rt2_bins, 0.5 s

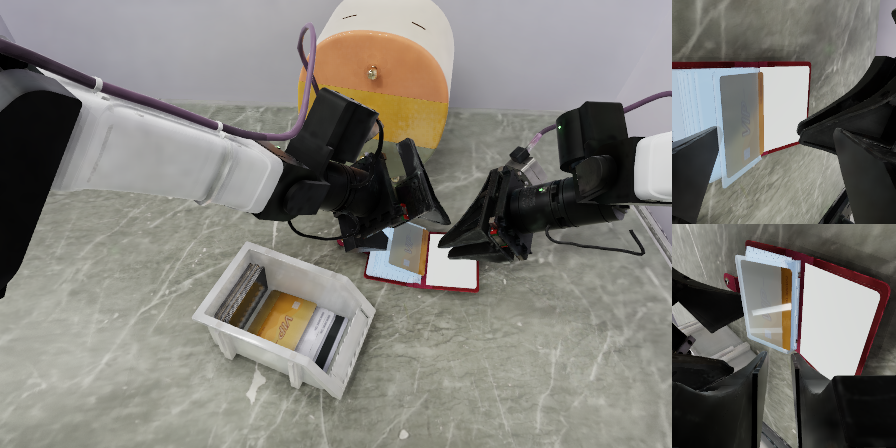R 348 -187 57, 36 65 -67, -14 -68 -72, 21. L 368 -133 65, 40 -71 -58, -13 -67 73, 91. Camera -14 -20 501, 66 -1 -75, 1 -100 3

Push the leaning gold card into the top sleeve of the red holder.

0 128 128 128 128 128 128 193 128 128 128 128 128 128 1
